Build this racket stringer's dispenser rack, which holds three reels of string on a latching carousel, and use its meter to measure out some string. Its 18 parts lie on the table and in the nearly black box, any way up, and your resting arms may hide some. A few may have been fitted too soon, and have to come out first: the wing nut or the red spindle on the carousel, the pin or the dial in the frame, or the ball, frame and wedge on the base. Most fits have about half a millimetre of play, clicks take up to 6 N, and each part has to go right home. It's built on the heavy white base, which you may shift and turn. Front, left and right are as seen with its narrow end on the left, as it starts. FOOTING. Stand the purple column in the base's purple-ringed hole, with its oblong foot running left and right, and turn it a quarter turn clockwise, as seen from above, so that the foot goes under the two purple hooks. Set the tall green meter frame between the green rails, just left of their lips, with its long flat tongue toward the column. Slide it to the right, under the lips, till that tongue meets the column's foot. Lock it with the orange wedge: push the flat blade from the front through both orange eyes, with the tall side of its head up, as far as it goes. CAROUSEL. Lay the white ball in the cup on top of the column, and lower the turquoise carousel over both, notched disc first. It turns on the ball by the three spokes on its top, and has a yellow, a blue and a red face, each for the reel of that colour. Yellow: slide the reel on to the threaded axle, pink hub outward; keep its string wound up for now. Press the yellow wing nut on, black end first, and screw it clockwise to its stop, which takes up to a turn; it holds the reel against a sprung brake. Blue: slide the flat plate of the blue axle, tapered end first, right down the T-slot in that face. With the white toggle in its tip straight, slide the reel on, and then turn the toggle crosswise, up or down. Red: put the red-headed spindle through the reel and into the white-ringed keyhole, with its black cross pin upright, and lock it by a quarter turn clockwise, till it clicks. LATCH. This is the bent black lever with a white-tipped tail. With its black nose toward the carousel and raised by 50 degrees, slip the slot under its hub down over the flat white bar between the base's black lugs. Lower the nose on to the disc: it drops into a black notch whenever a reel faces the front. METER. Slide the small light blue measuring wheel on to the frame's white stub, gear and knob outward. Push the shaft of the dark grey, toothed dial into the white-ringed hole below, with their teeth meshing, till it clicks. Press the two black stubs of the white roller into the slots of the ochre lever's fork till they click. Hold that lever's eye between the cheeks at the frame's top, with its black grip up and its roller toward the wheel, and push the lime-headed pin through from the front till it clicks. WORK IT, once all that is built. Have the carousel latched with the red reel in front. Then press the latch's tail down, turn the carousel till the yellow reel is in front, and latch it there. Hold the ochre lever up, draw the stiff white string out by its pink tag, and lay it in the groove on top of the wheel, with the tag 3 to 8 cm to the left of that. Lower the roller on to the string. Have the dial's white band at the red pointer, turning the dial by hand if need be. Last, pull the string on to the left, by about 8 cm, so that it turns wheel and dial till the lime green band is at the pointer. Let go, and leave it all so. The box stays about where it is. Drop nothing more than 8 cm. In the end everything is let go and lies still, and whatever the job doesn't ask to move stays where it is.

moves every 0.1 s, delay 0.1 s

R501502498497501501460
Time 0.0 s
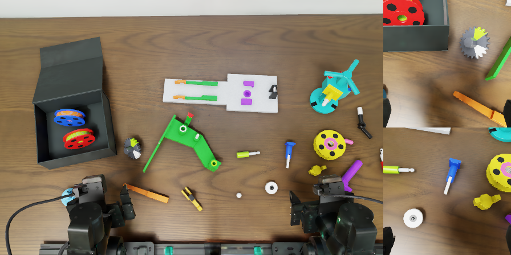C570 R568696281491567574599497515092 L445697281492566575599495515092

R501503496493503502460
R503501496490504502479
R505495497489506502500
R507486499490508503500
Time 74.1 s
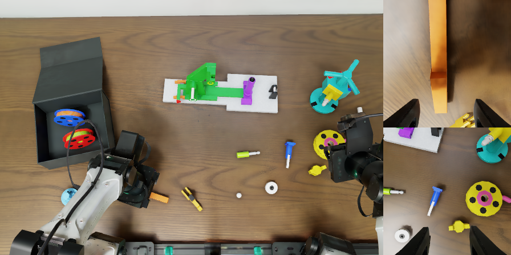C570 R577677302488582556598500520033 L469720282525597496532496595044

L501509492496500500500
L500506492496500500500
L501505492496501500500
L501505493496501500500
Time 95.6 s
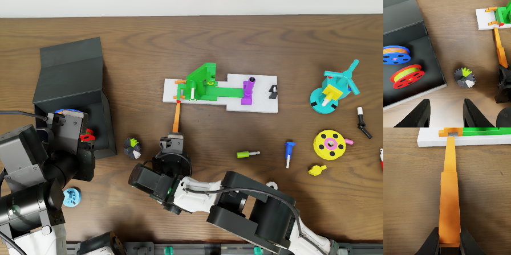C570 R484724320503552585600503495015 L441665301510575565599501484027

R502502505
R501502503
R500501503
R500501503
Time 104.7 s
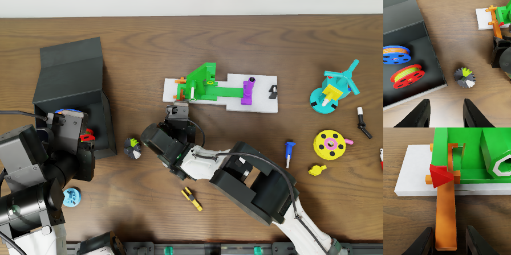C570 R488725342503552585600502495027 L441665301510575565599501484027

R494511490496496499500
R498506497498498500500
R504498505500501501500
R506497507
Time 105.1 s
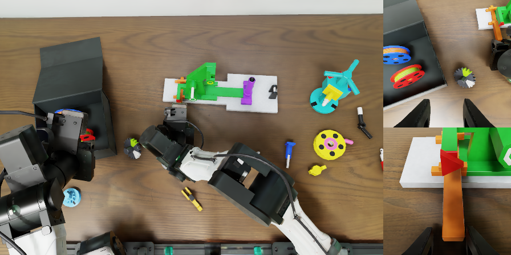C570 R486726341502554584600502497027 L441665301510575565599501484027

R504497505
R504497505
R504497505
R504497505
R503497504
R502497502
R500497501
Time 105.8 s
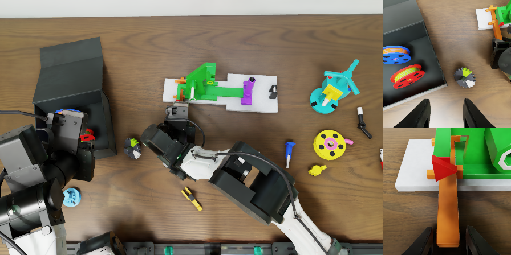C570 R487726342502553584600502496027 L441665301510575565599501484027

R500497500
R500498500
R500498500
R500498500
R500498500
R500498500
R500498500
R500498500
R500498500
R500498500
R500498500
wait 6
R501500485499499498500
R502503470497497496500
R503504467497497495500
R504499462493496496500
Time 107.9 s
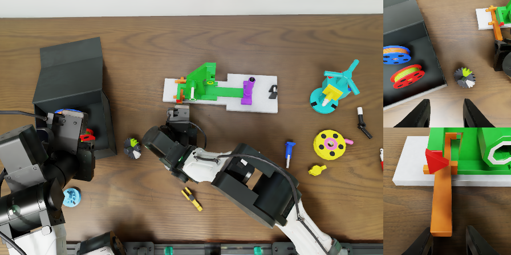C570 R488725338502555584600500498027 L441665301510575565599501484027

R507493461489497498500
R504490472491498501500
R509491479489499503500
R523497482483500501500
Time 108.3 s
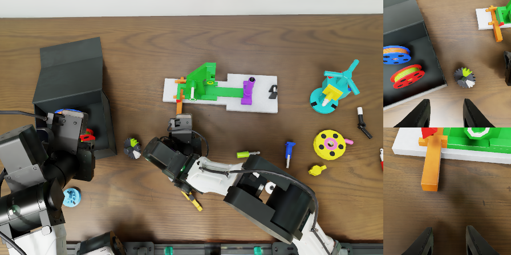C570 R492722328502562578600494502027 L441665301510575565599501484027

R520502485485500501500
R518499483485500503500
R520501473481498501500
R516502476484498501500
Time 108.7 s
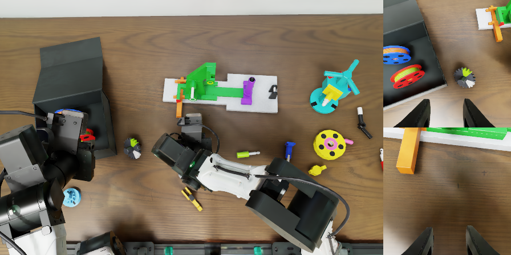C570 R500720322504574567600492504027 L441665301510575565599501484027

R514500476485499503517
R518501470483500502517
R519503471484500501508
R516497472484501503500
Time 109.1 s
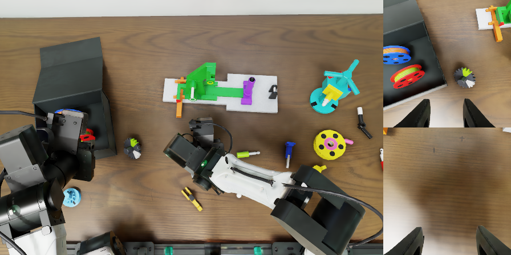C570 R506718315504584555599491507044 L441665301510575565599501484027

R518495469482501503500
R515496474485501503500
R513495473485502504500
R517496467483502503500
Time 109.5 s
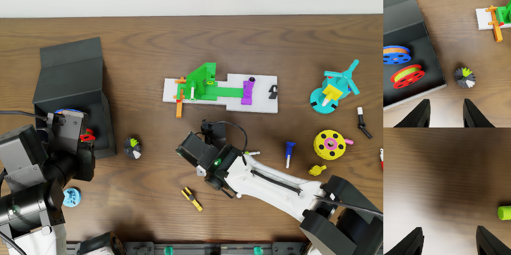C570 R514714307503592540599494508044 L441665301510575565599501484027

R515497470485502502500
R514495469485503504500
R516494466484503503500
R516495467485504503500
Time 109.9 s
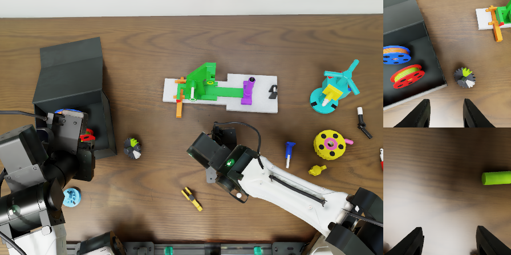C570 R520711298502597526600496508044 L441665301510575565599501484027

R514498468485504503500
R514502467485504502500
R514504467485504501500
R511504472487504501500
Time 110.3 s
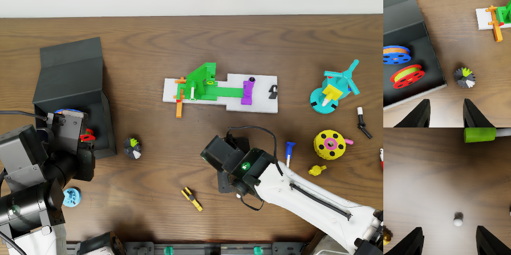C570 R525708289501599514600498506044 L441665301510575565599501484027

R507504480490503501500
R504509486492502501500
R502514490494502500500
R503516491495502499500
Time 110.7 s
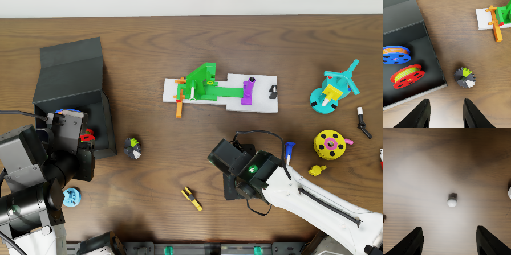C570 R529709283499600505600500504044 L441665301510575565599501484027

R502515493496502499500
R502515494496502499500
R502515494496502499500
R502516494495502498500
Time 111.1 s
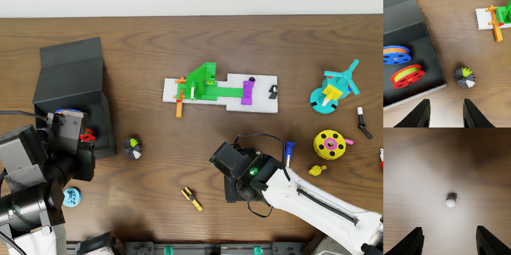C570 R529712282498600504600501504044 L441665301510575565599501484027

R502515494495502498500
R502513494495502497500
R503511494495501497500
R502510494496501497500
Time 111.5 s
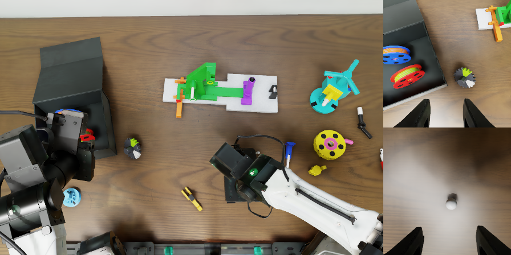C570 R529713282498600504600502504044 L441665301510575565599501484027

R502510494496501497500
R502510495496501497500
R501508496496501498500
R500504497
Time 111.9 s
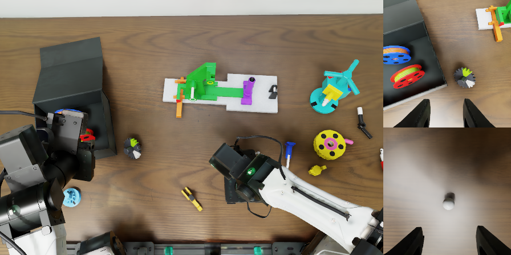C570 R530715281500600501600500503044 L441665301510575565599501484027

R499501498
R500500499
hold
hold
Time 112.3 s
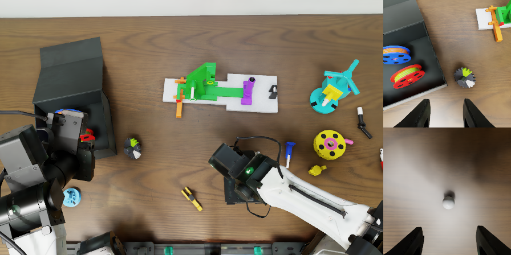C570 R530716281500600500600500503044 L441664301510575565599501484027

R500506500
R500511501
R501514500
R502509499
R501507500
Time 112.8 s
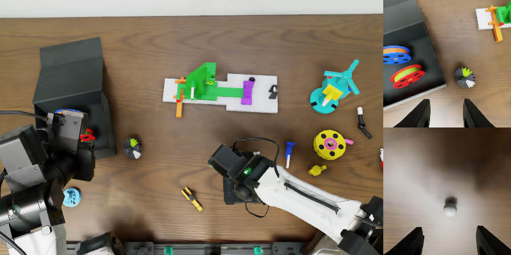C570 R529719281500600499600500503044 L441664301510575565599501484027

R500507501
R501509500
R502509500
R501509500
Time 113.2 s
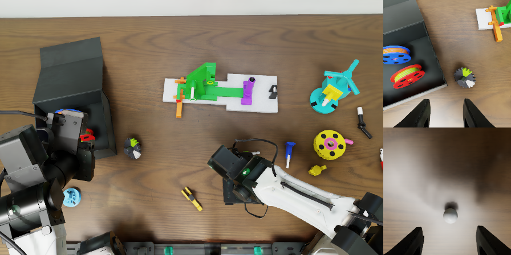C570 R529721281500600499600500503044 L441664301510575565599501484027

R501506500
R501503500
hold
hold
